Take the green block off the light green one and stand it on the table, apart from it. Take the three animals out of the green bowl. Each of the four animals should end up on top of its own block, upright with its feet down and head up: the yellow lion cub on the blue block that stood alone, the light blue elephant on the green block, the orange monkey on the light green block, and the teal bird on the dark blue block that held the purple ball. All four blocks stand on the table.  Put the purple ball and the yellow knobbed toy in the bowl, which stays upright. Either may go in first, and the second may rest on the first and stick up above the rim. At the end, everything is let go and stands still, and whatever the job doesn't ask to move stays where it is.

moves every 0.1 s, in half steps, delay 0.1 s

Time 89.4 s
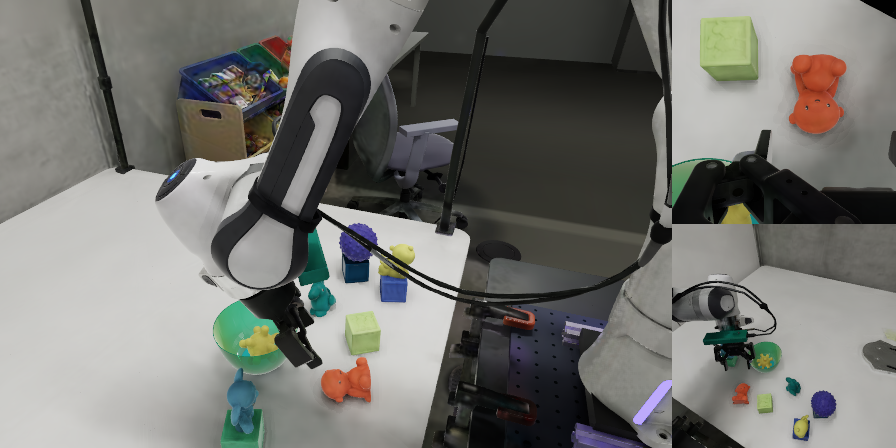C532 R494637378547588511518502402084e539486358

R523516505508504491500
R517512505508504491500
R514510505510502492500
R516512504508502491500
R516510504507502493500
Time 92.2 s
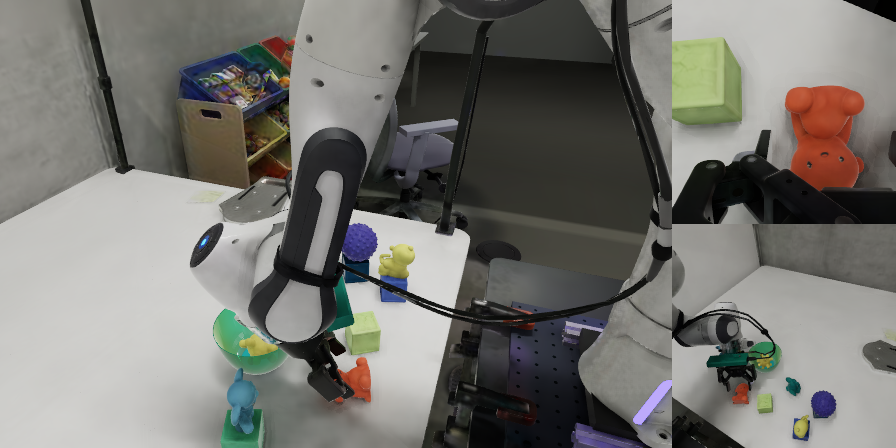C532 R506654380554583513515506401084e531497359

R513522504
R513522504
R513522504
R511520502
R510518501
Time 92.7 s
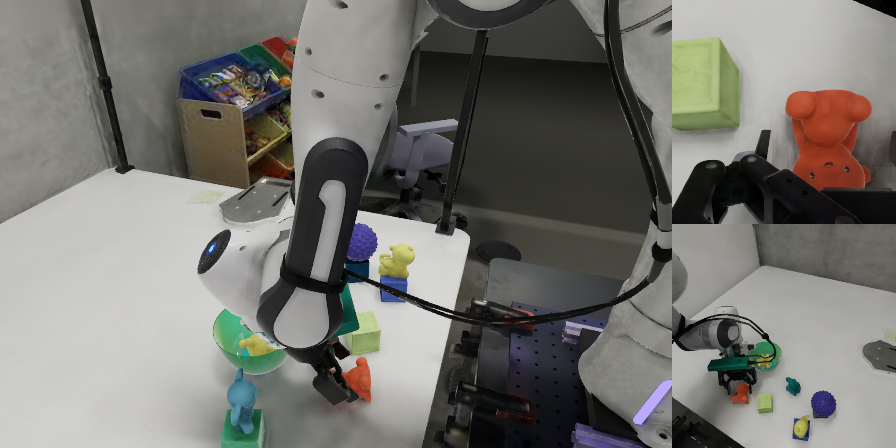C532 R508657380554583513515506401084e530498359

R510516501
R507512501
R504510501
R504506501
R504506501
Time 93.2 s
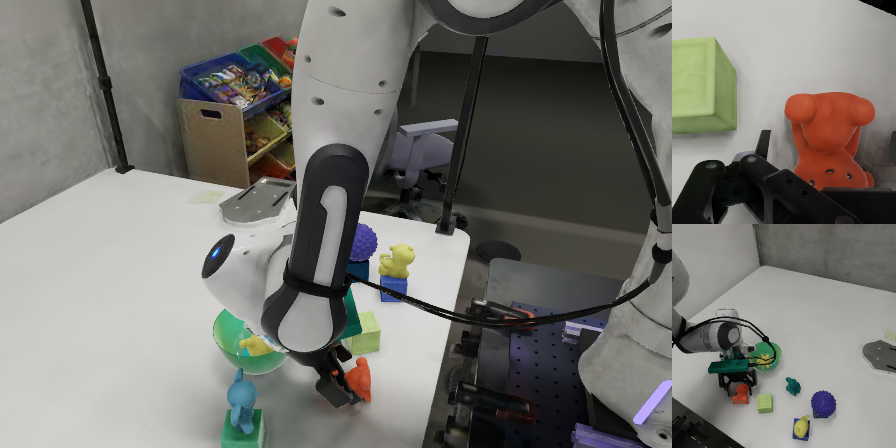C532 R509658380554583513515506401084e530499359

R504506501
R504506501
R504504501499502504460
R503500500499502501460
R501498499499500501460
R498496496499500501460
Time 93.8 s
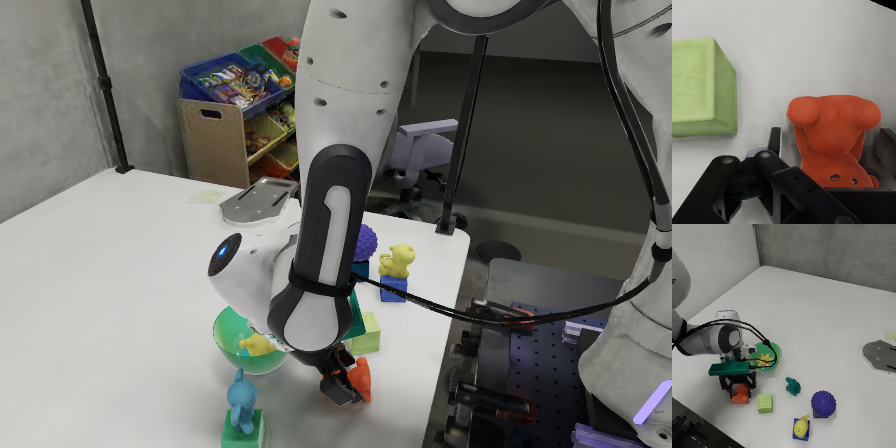C532 R509659381552584512514505401066e530499360

R498496496500500500460
R498496496500500500460
R498496496500500500460
R498496496500500500460
R500496497500500500460
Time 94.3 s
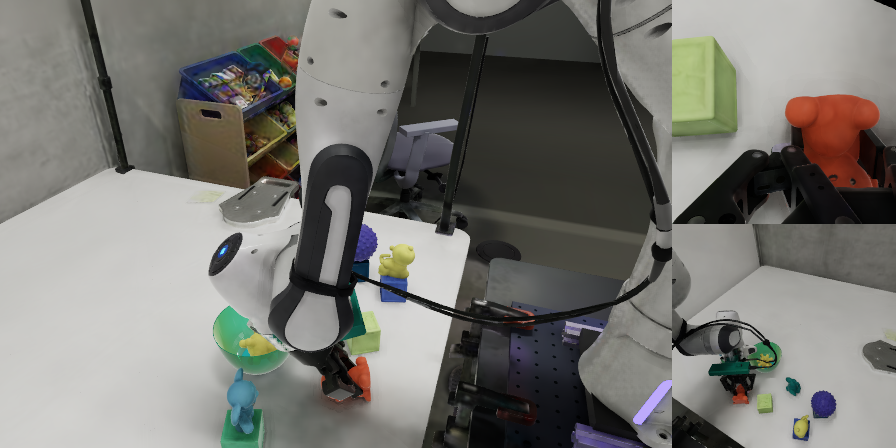C532 R509659381552585512515505401044e530499360

R501496499
R501496501
R501496501
hold
hold
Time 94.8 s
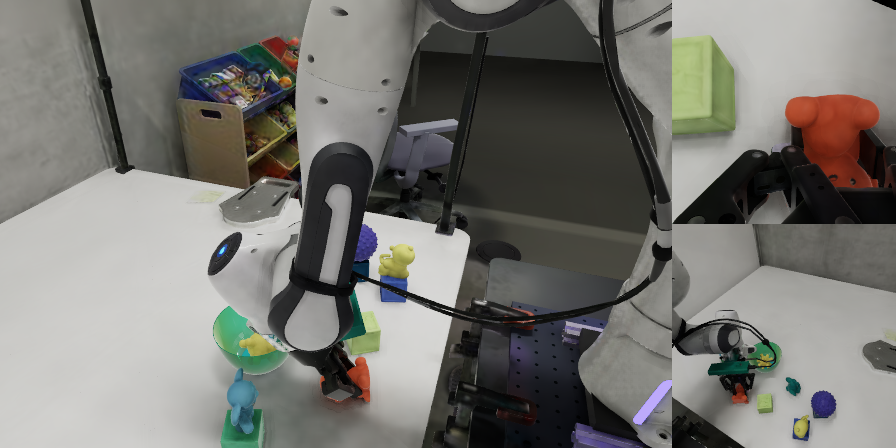C532 R509659380552585512515505401044e531498360

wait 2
R501490501
R501480501
R503452506504504498490
R503428511508508500490
R503424514520516502490
R505430518531524504490
R508438518538530505490
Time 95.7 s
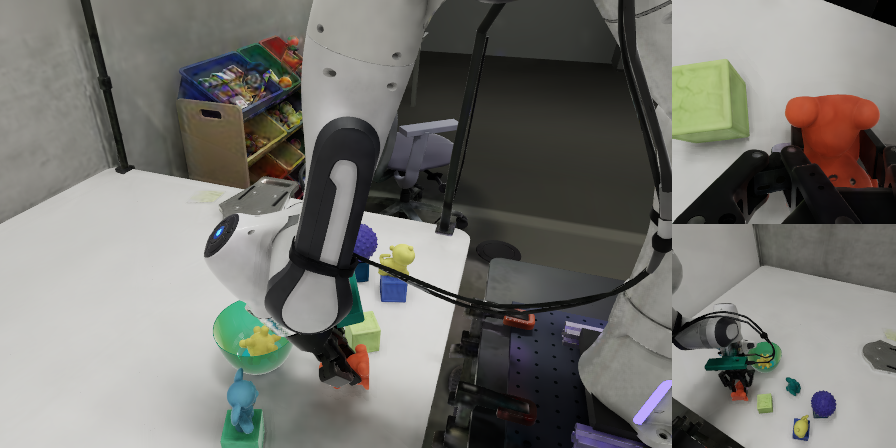C532 R509650383551585514507512401044e534492358

R511444515541532505490
R509448517543534507490
R508448518544534505490
R505450521544534505490
R505454521544534505490
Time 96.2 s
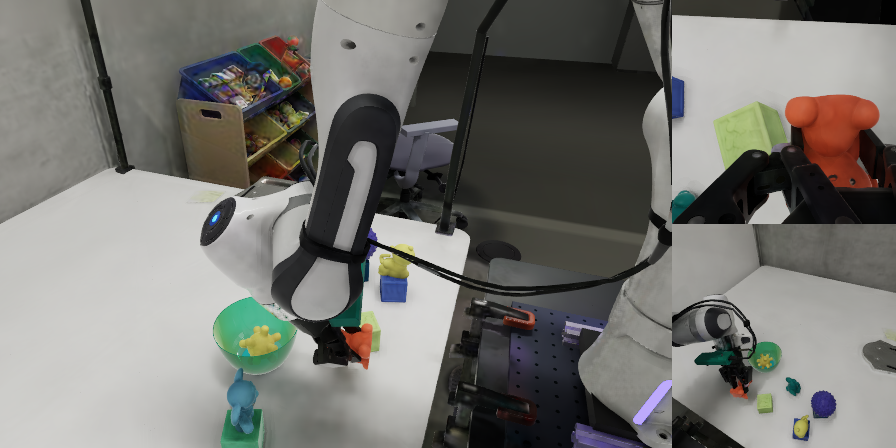C532 R510640386552582525484538409044e538487352

R504458522544534508490
R504462522544534508490
R504466522543532512490
R502470524543530515490
R502478524545530516490
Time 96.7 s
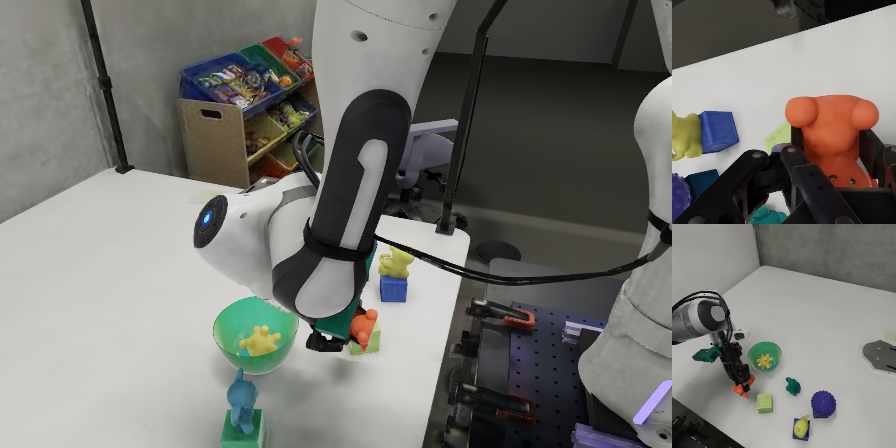C532 R511634390554577534463558428044e540485345

R504484522545530516490
R501490523546530518490
R501494525546528518490
R497498527543528521490
R497502527544526524490
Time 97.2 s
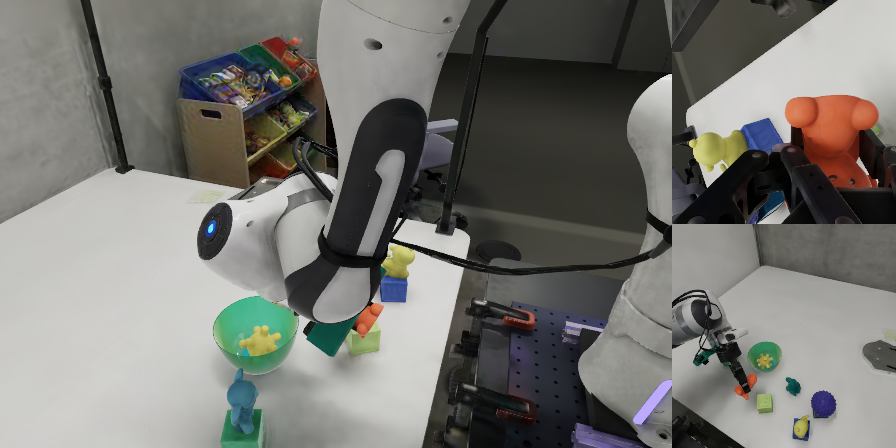C532 R513632394553573544443569455044e541485340

R494506527542524528490
R491508527542522531490
R491508524541522532490
R490506526541520532490
R490506526541520532490
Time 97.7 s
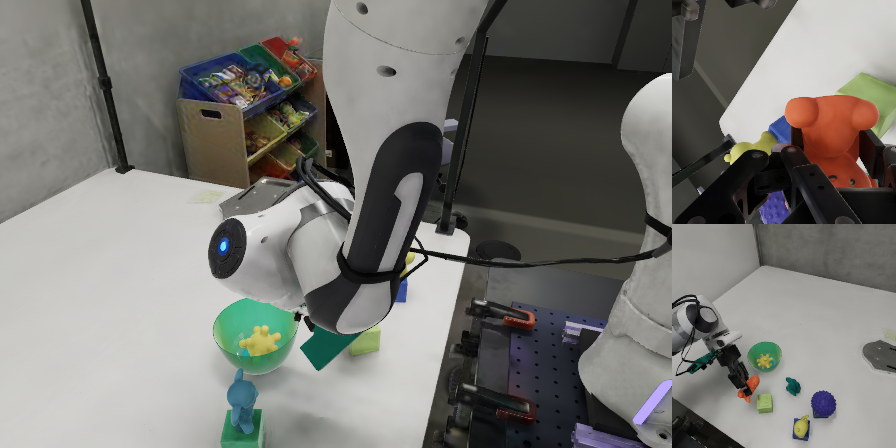C532 R514632397549569553425564484044e541486333

R488504527541520532490
R487504529543520533490
R487504529543520533490
R486506530543520533490
R486506530543520533490
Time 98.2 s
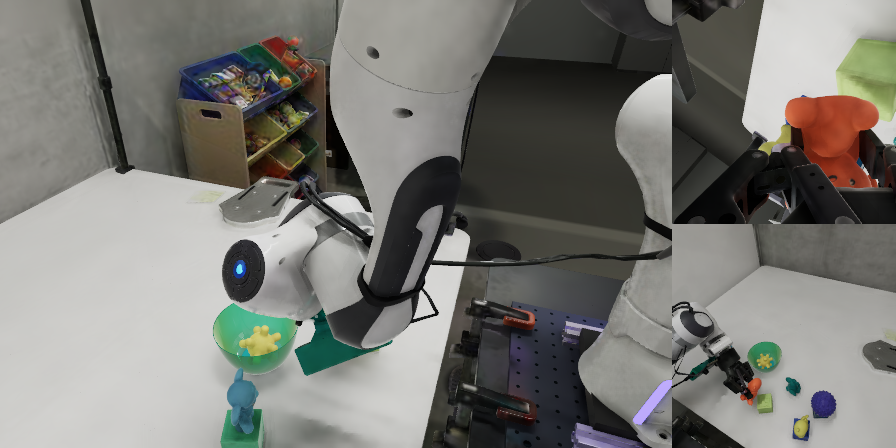C532 R515632401545564562414549512044e541490324

R484506529543520533490
R483506528543520533490
R483510528540518534490
R481512526534516531490
R480512525528512528490
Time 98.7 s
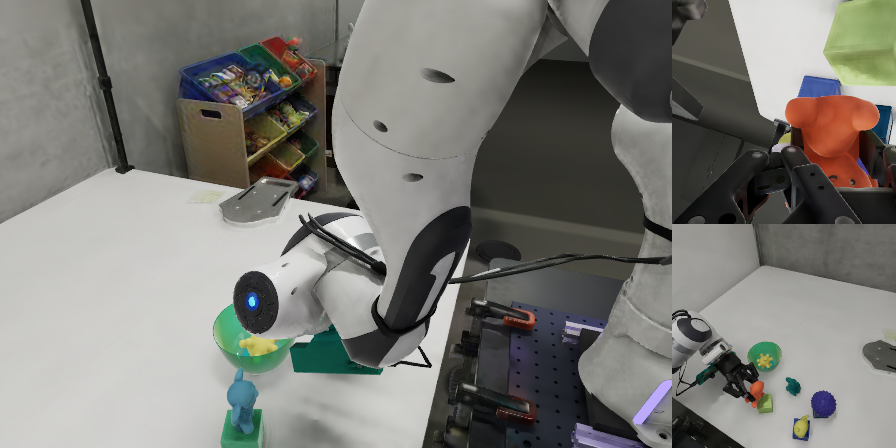C532 R516632405542557571409526534044e540497316

R480514522524510527490
R478514521524508527490
R480516519524508527490
R480512516519506523490
R478508512513502515490
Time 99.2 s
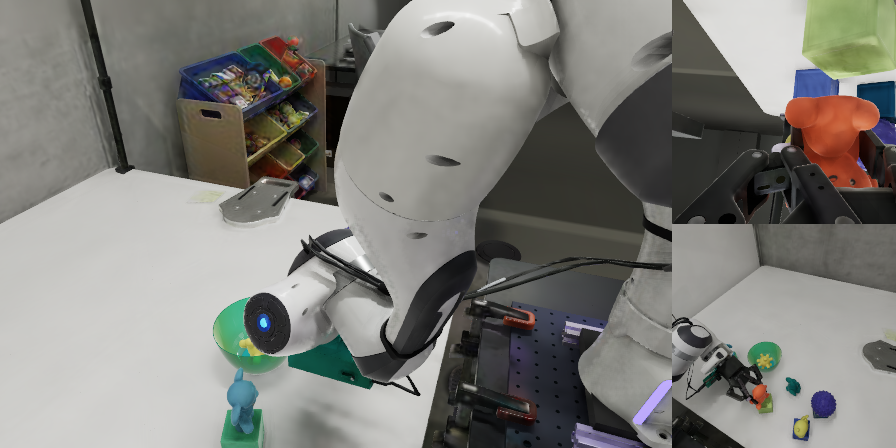C532 R516635408540552575410507543044e539503310

R476504508508500510490
R476502505503498506490
R475500504
R475500504
R478500504
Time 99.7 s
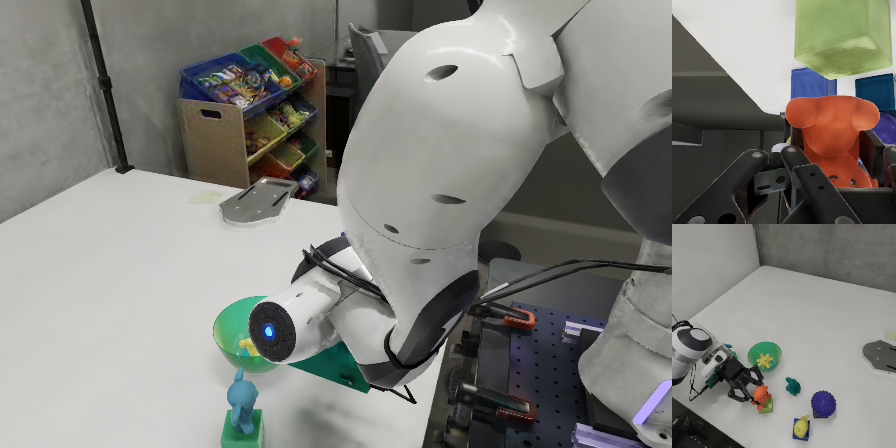C532 R516635408539552576410503544044e539506307

R483502501
R490502502
R496502502
hold
hold
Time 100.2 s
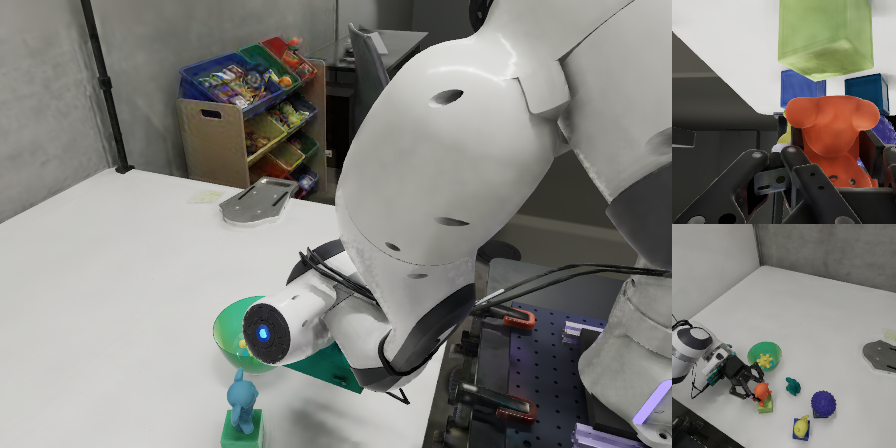C532 R513635409537551577409502542044e539509305

hold
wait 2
R501518499501502501490
R503534500503500503490
R503544500
R503550500
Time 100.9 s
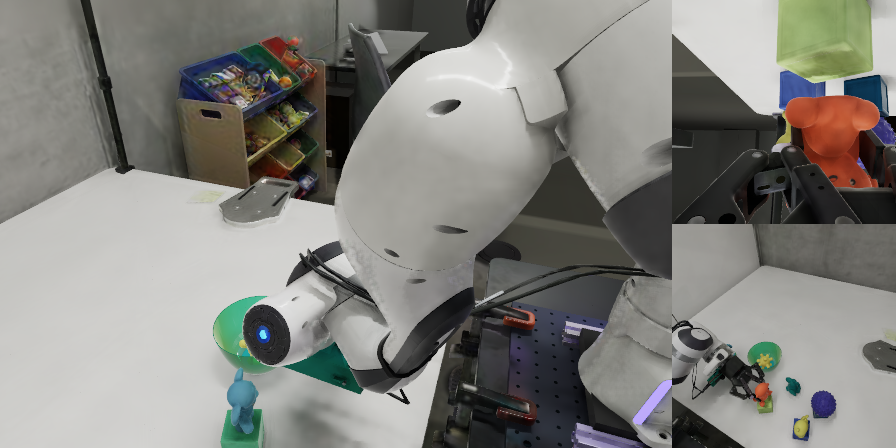C532 R513637409537551578409502542044e539510305

R504540501
R501528501
R501518501
R501514499
R501512499502504504490
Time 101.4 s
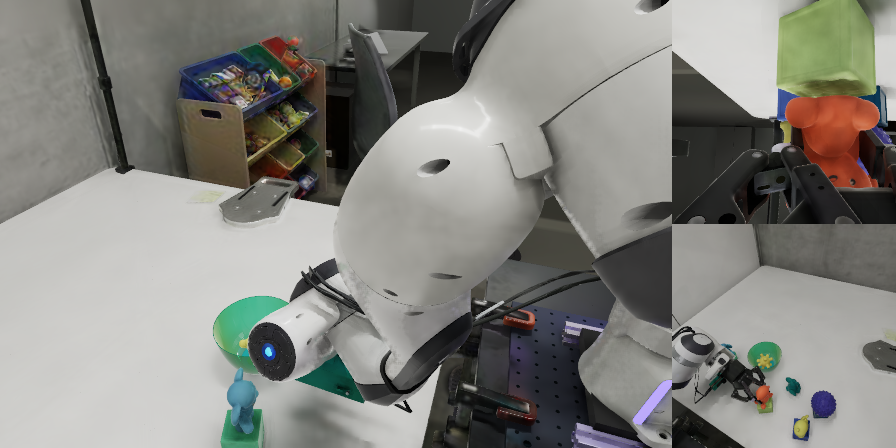C532 R513641409536550579409502541044e538515304

R503512497502504504490
R503510497
R501508499
R500508500
R501508501
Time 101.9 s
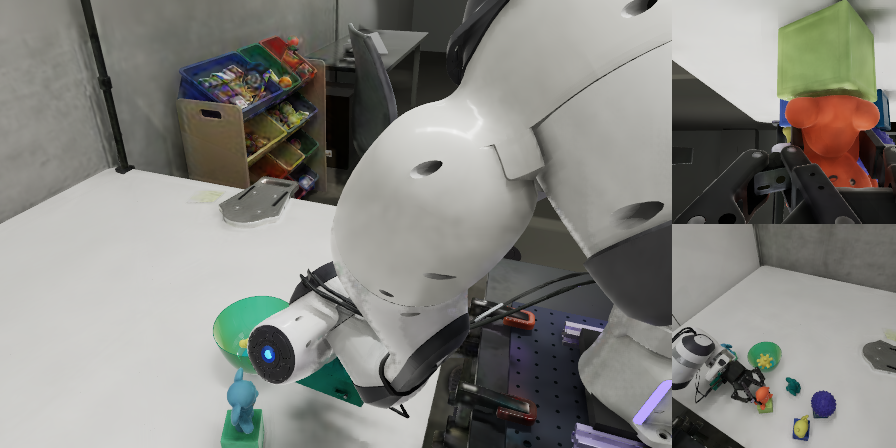C532 R514642409537551578409500542044e537515304

R500508503
R500508503
R499504501501500499540
R499502501500500500540
R500500500500500500540
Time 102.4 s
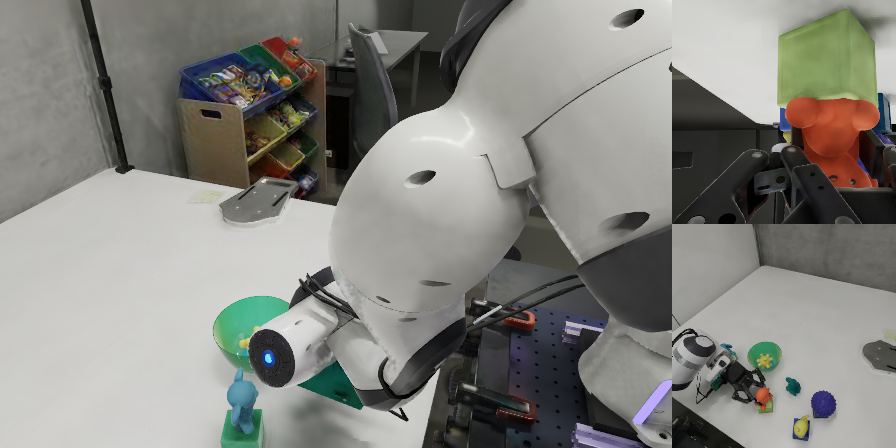C532 R514644409537550578410500543050e537516305

R500500500500500500536
R500500500499500499526
R500500500499500499517
R498488496500500497507
R498478493
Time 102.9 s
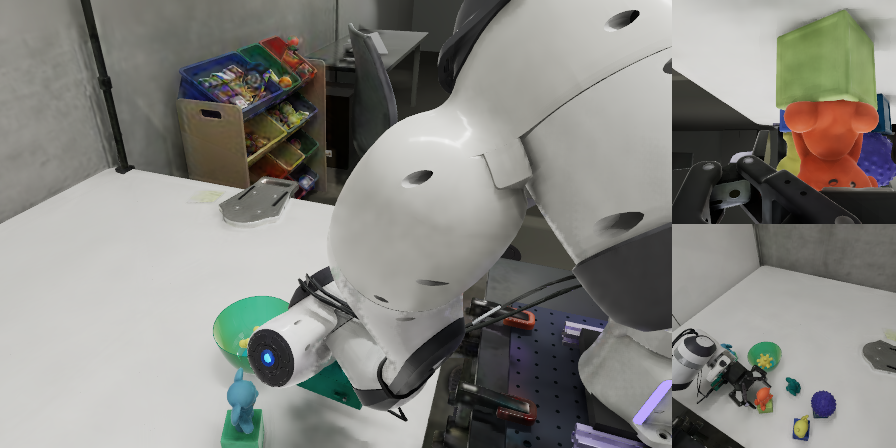C532 R513644409537550578410500543087e537516305

R494446483
R490414475
R489390479496496499500
R494380486487494499500
R508404512472490501500
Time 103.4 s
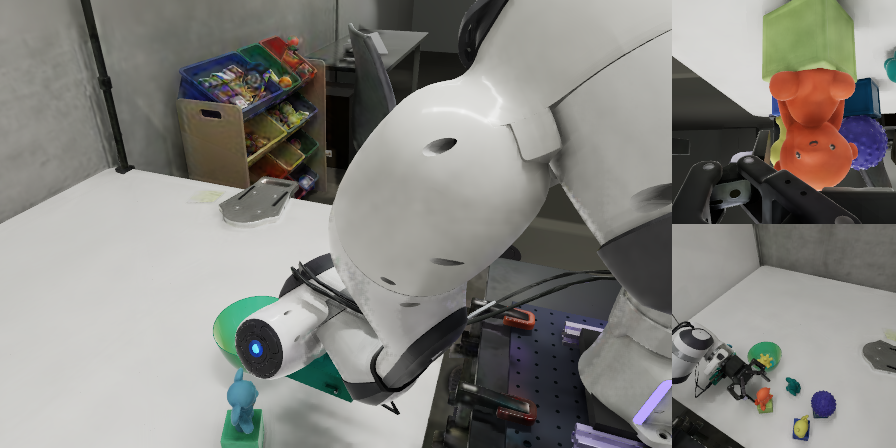C532 R509634408535551579409498542087e539510306

R519430539460486502500
R524460560449482505500
R529478570445482507500
R526486575442480507500
R522486574444480508500
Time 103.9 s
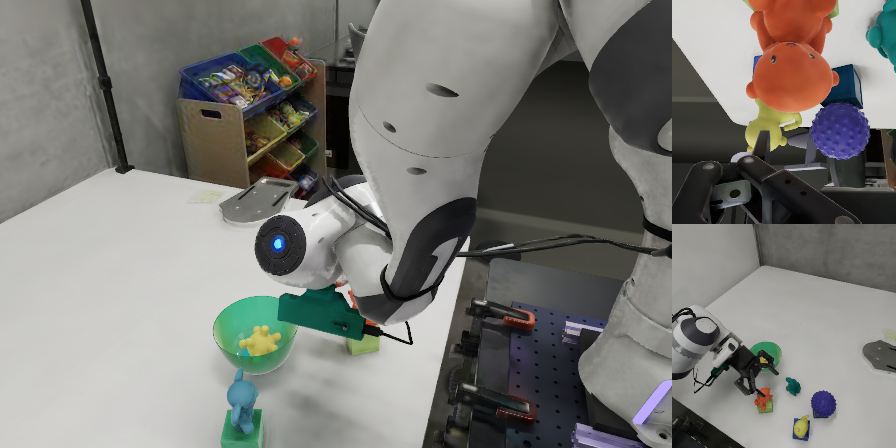C532 R510626421526569568406503533087e541495318

R513486545456484506500
R508486542457482509500
R503486541454480509500
R504490549448476509500
R503486565447476511500
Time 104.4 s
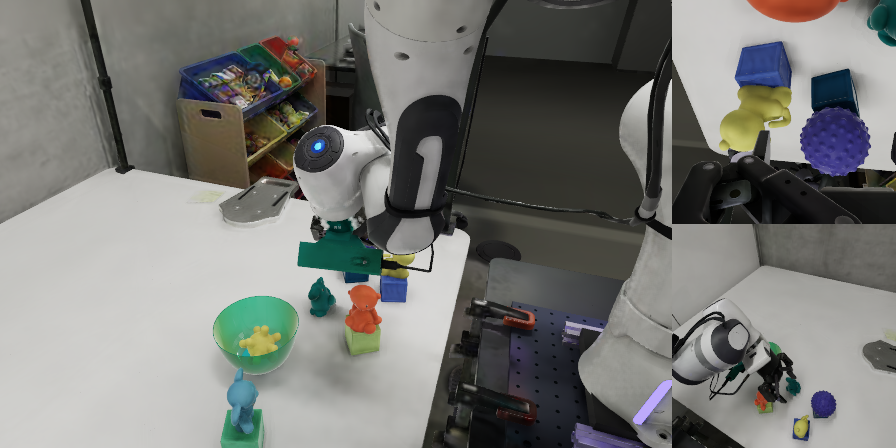C532 R512626433519583552404506526087e541484341

R495478550459480512500
R490470556462482514500
R490474550462480512500
R489484533468482509500
R495486538466482507500
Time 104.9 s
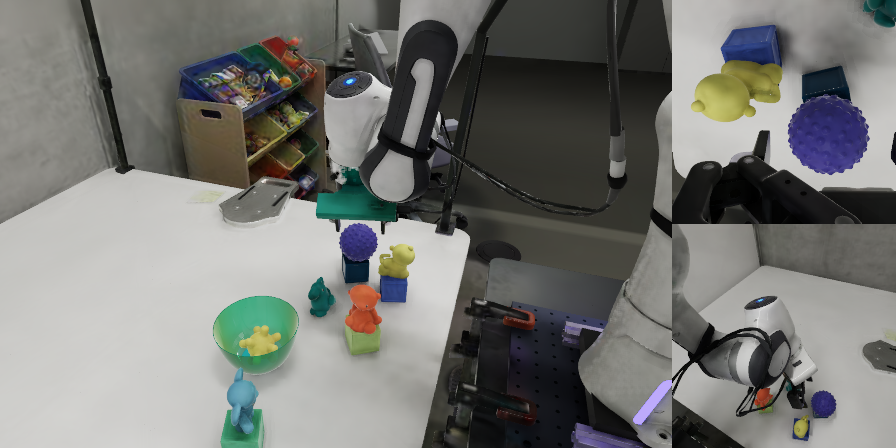C532 R513624448508596529401504514087e554476372

R497490533466482504500
R497494524468482503500
R498494520470484503500
R498496514476486502500
R496500507479486502500
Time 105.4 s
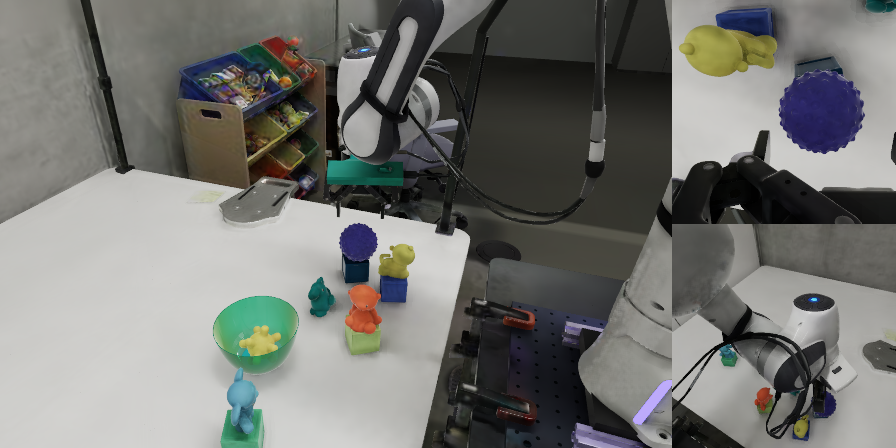C532 R513622457502599514400501507087e562476385

R497504503482488499500
R497508500482490499500
R497510500484490499500
R496512502484490499500
R497514500484490499500
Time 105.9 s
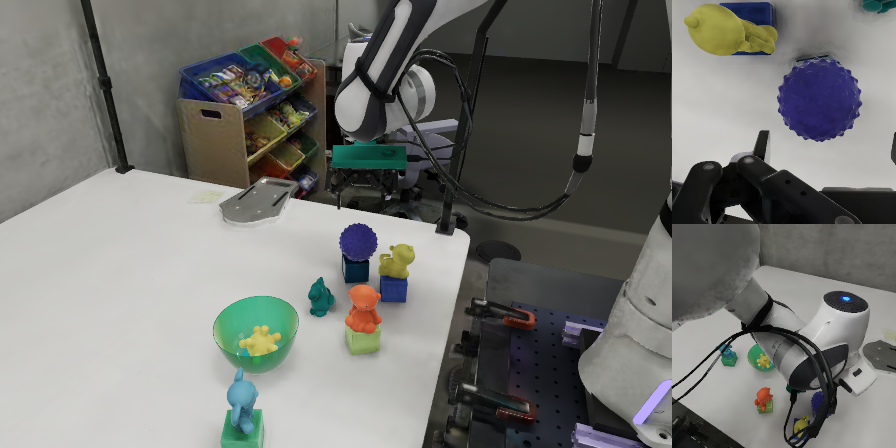C532 R513621460500600506400500503087e566476389

R496514496487492499500
R497514492490494499500
R497514486493494499500
R496514483494494497500
R496512483494494497500
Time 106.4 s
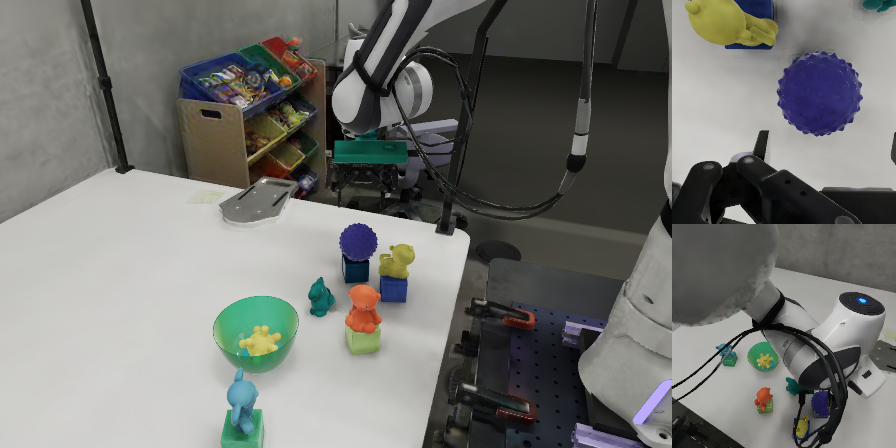C532 R513621462499600502400499502087e566478392

R496512483494496497500
R497510486496496499500
R498508490
R498504496
hold
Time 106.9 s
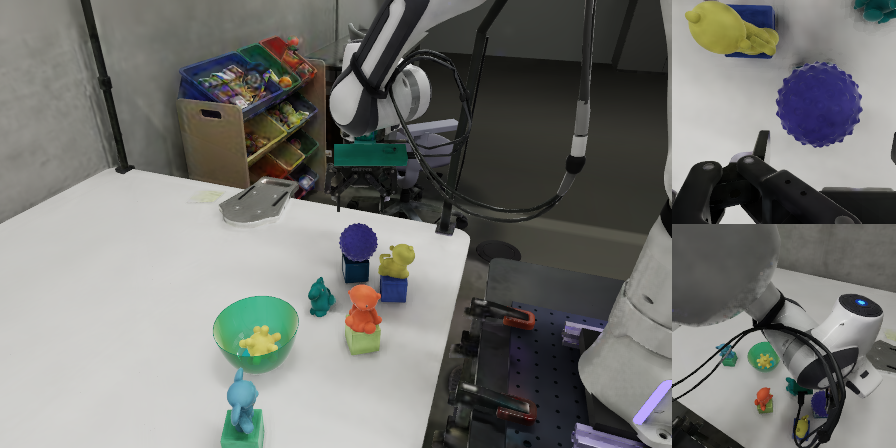C532 R513622460500600500400500500087e565478392

hold
hold
hold
R504498501
R504498501
hold
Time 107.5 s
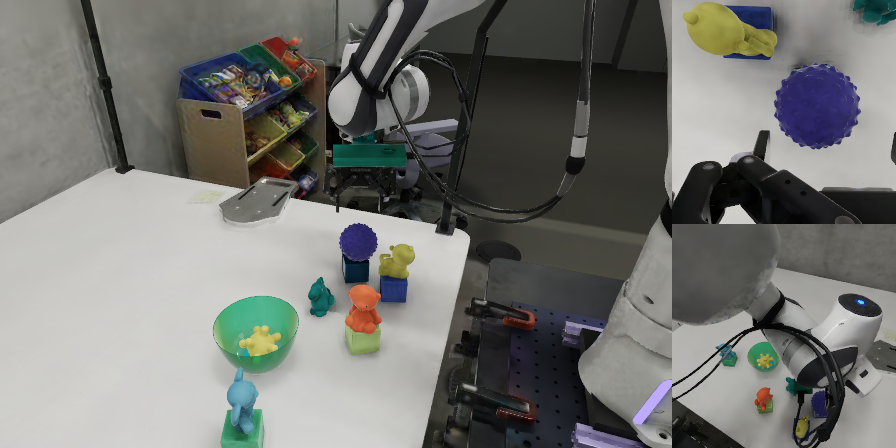C532 R512622460500600500400500499087e565478392

hold
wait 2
R500528497
R500558497
R500570497
R497584503
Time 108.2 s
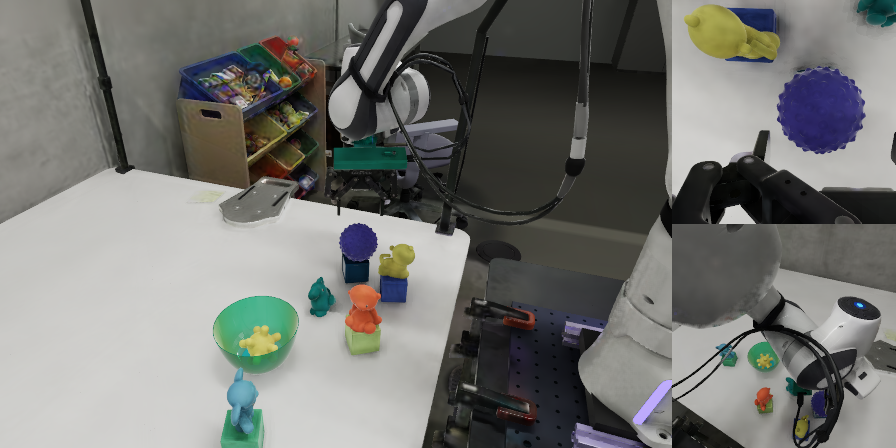C532 R513626459501600499400501500087e564480393

R493588507
R491578510
R489568512
R488554510
R488542510
